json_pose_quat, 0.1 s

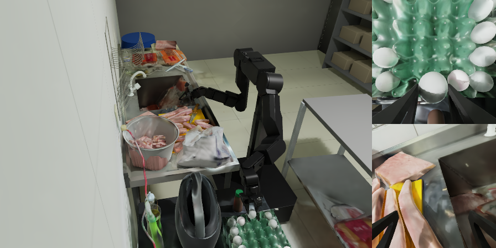R 444 -223 265, 93 1 -36, -10 -95 -30, 99. L 269 721 161, -1 44 -90, 100 -2 -1, 40. Camera 767 1511 1325, -17 -79 -59, -98 20 0
{"right": {"position": [0.444, -0.223, 0.265], "rotation": [0.095, -0.815, 0.126, -0.558], "gripper": 0.099}, "left": {"position": [0.269, 0.721, 0.161], "rotation": [0.162, -0.697, -0.681, -0.155], "gripper": 0.040}}

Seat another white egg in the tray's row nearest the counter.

{"left": {"position": [0.270, 0.721, 0.156], "rotation": [0.161, -0.695, -0.683, -0.157], "gripper": 0.035}}
